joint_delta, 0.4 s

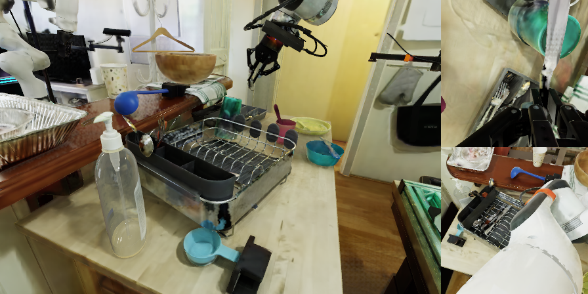R joints -10 9 -12 -114 25 140 32, 637 -199 241, 39 12 -91, 85 32 41, 11. Camera 391 614 380, 36 -82 -44, -91 -42 4

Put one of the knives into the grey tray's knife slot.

R479571486570525527531489
